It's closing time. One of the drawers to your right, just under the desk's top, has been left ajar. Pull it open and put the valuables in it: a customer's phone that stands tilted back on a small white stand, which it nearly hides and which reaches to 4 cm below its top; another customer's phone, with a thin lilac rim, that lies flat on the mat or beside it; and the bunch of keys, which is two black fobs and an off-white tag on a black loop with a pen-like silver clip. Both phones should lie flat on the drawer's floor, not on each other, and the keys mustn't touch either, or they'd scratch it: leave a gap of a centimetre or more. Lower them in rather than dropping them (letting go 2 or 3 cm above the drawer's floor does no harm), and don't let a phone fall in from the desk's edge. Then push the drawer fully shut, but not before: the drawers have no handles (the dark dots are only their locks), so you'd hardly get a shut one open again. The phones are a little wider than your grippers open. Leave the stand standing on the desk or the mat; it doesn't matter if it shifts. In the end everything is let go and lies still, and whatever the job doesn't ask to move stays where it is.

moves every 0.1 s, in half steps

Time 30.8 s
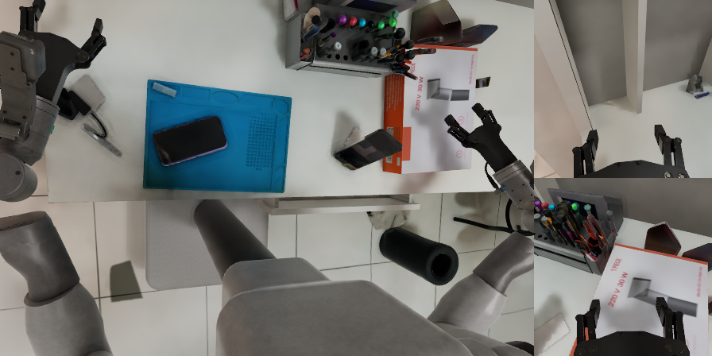C609 R657650264472556578594501533072e635630144 L470651297530526592595499469073e467642158

R497508484496502501500
R496514470492502500500
R491532434482506500500
R486546407473510499500e485460421
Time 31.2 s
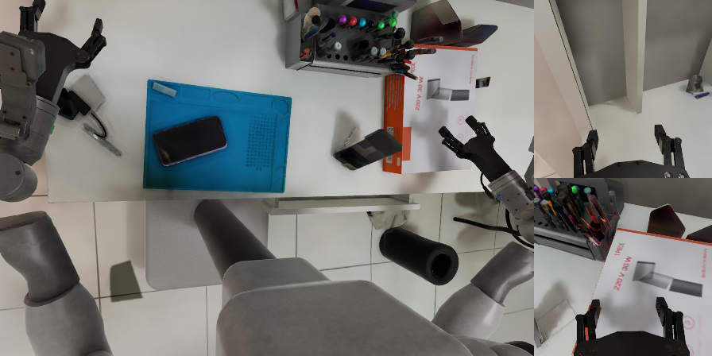C609 R656654255475562574596504529072e633628138 L470651297530526592595499469073e467642158

R478550388468512504488e479450412
R476550376463514507488
R470544375462518515460
R466540378463520519463
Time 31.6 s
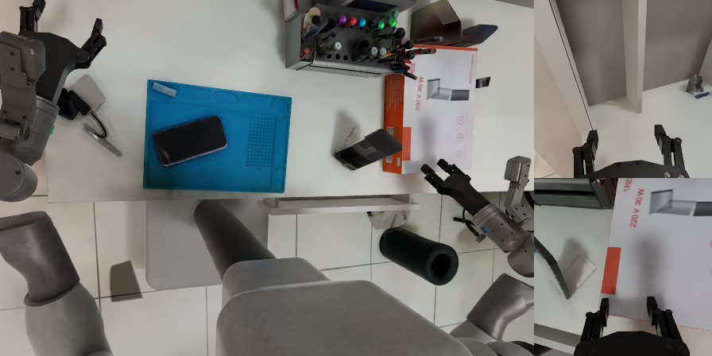C609 R651663230477578558597518515041e628619123 L470651297530526592595499469073e467642158

R465548384463516519462e480440439
R464556389463512519479e494434448
R465566393463508517485
R465568405465504517493
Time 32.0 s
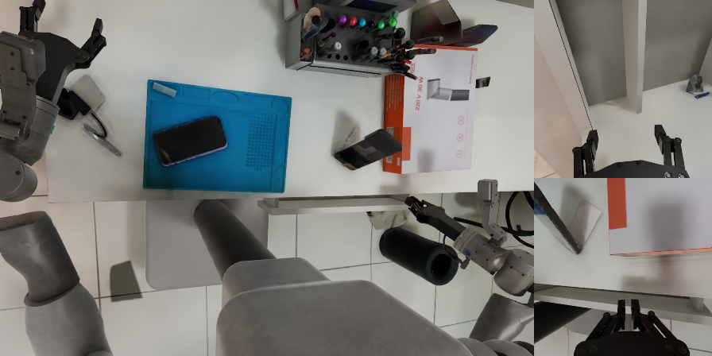C609 R644673211471586542595531502008e625609114 L470651297530526592595499469073e467642158

R474552432474502513492
R483534456483502507500
R492516479493500503500e513480495
R498506492e513484495
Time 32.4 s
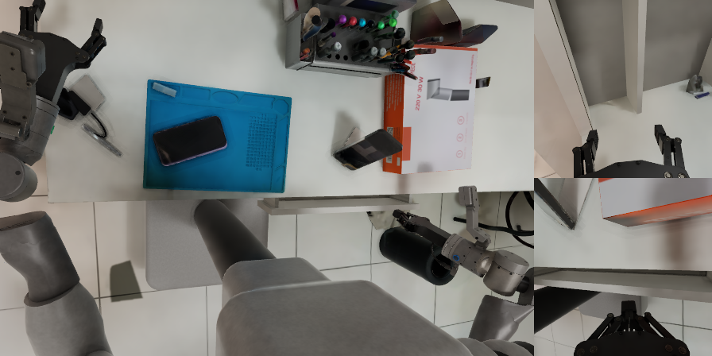C609 R641681202466588531593537496000e626605112 L470651297530526592595499469073e466642158

R501502494
hold
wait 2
R493516505 L507504497499506506500
R488532512 L517508493498514511500
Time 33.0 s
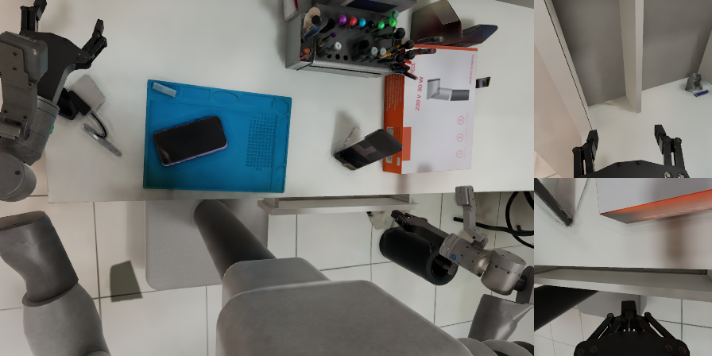C609 R640683201466589530593537496000e627606113 L471651297532527591594502466073e464641158

R478550525 L538520485498530523500
R474564532 L549530478496542533500
R471560530 L554534475493546536500
R476550525 L556532475495548538500
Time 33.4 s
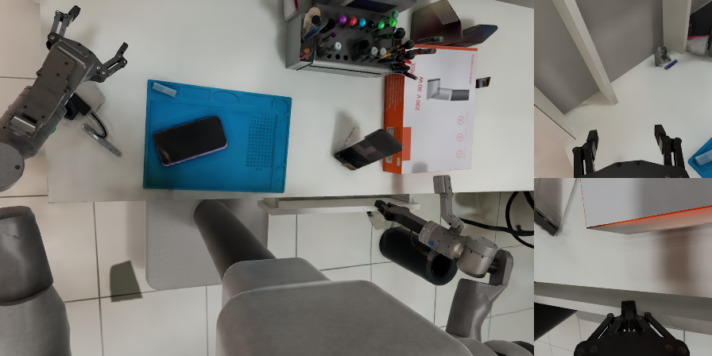C609 R635695206466589530593537496000e626612117 L481657292550539577577521439073e452635161

R482538512 L557528477495552538500
R486528501 L553526478495552538500
R491514475e493484485 L549522480497550537500
R495506454e490466471 L547520481497552535500
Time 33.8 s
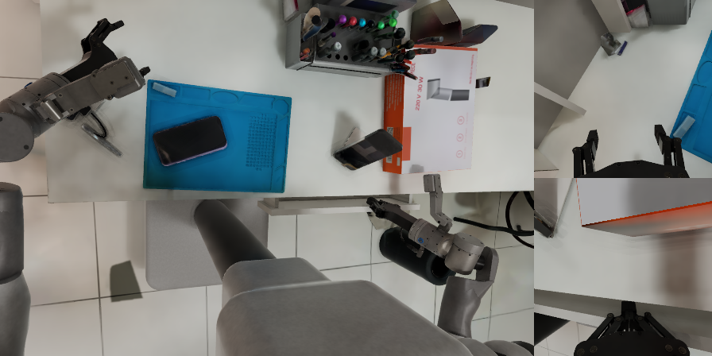C609 R633699206466588532593537498000e624613116 L493663287563557553541535416073e440628172

R498506427 L544516483495552536500
R498508417 L538514486495552536500
R498506425494502501500 L538508485496554533500
R498506439 L531508484498552533500
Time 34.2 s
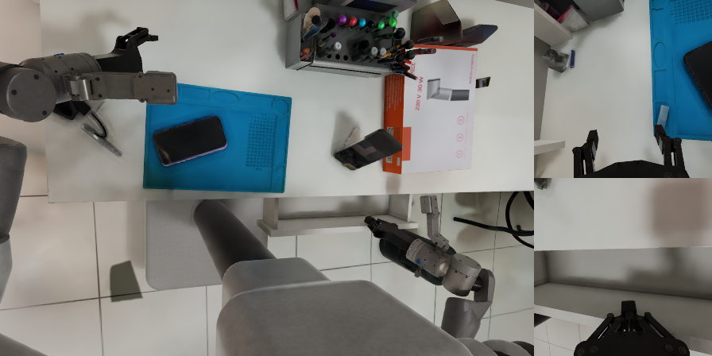C609 R632699194465588531593538497000e620605110 L500666282562573529501536407073e435623186

R501504463 L529508482501552535500e485456582
R502502477 L529508480501552535500e491456581
R501502485 L519510474501552536500
R500502492 L523510473503552534500
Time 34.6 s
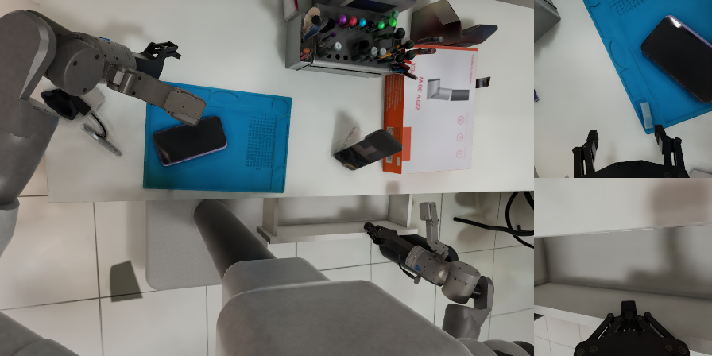C609 R632700189465588531593538497000e619603109 L506669276546589505453529417073e434615203

R501502494 L524510469506552533500
R501502496 L515512464507552535500
R501502496 L514514458509554537500
R501502496 L510514457511554537500
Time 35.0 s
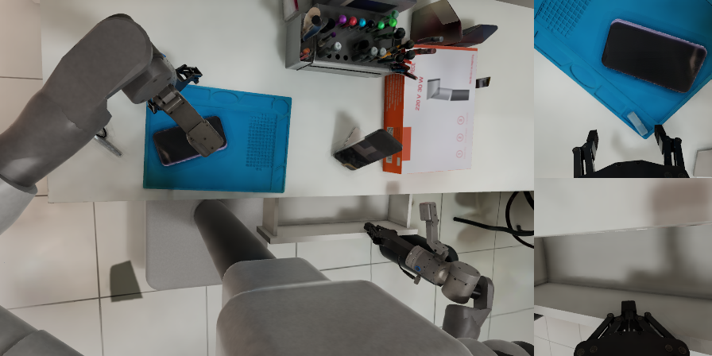C609 R632700189465588531593538497000e619603109 L509672268522597497420516443073e435603216

R501502496 L510512455511552535500
R501502496 L512512457510550533500
R501502496 L508508468509536523500
L504504481505522515500
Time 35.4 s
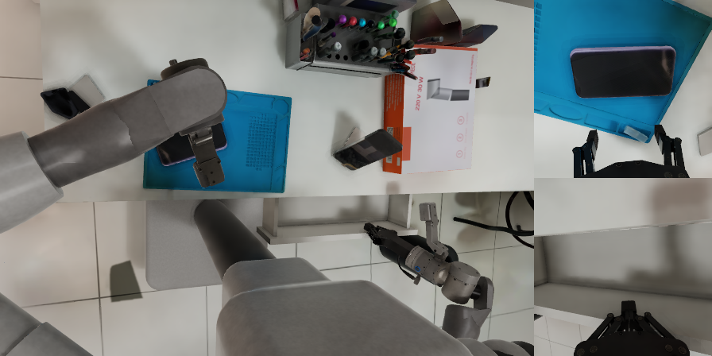C609 R632700189465589531593538496000e619603109 L511675260502600499405502469073e438593226

L500502492502510508500e510476518
hold
hold
hold
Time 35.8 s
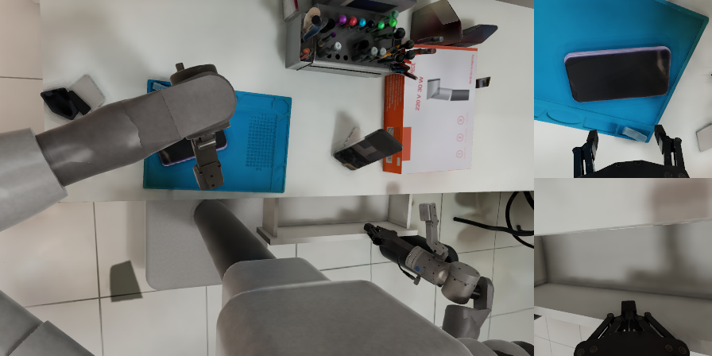C609 R632700188465589530593538496000e619602108 L511675260500600500404500472073e439591228

hold
R513480516508492490500 L502518500
R525462532515484481500 L504536497
R530448551524472469500 L501554494500502500500
R534446561531462461500 L501562494e515496515
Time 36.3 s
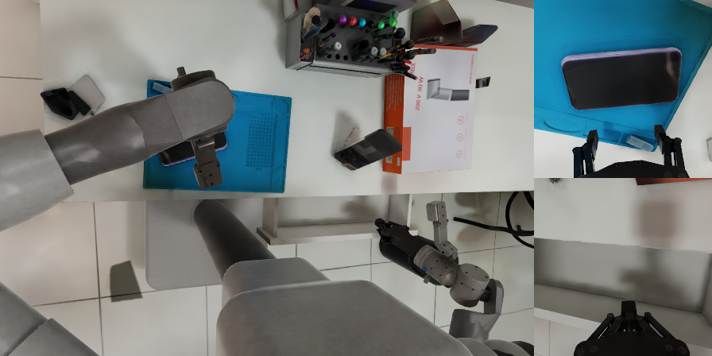C609 R638693194476590537597520514000e619599107 L512683260501600501404501473073e440593228

R537440566535456459500 L498554490e516488519
R540434570538452454500 L493536495
R539430574539448452514e497494496 L501518485500506502500
R537428576537446450505e498504500 L509508474498512502500
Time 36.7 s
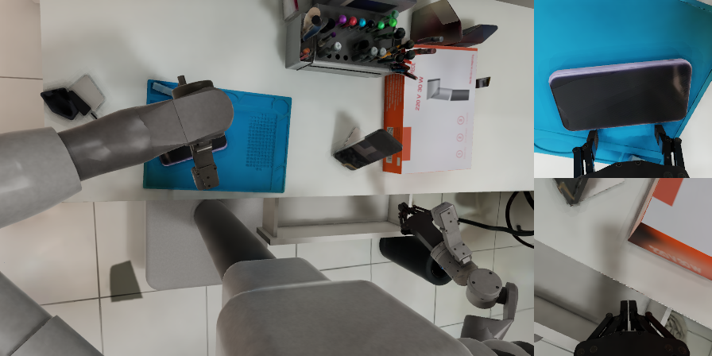C609 R648681208491584554585479548004e620595106 L513689257500600501403500476073e442591231

R529428578536448452500 L520504457498530500500e514482518
R519428578534448455500 L527502448500548500500e518474521
R507436570530450457506 L522500447500554502500
R500442565527450460507e517520513 L521500443500554502500
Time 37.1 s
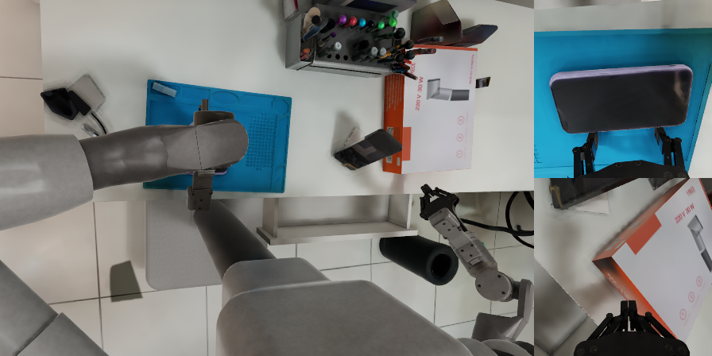C609 R653669220495574568554445564002e623595107 L517689249500600500400500504073e445588233

R492448563523448463507e520526517 L517500440500556500500
R492450565525448462505 L512500438498556500500
R482458565525442461508 L504500438498556500500e511480512
R475464562525436459506 L500500437498560500500e510480510
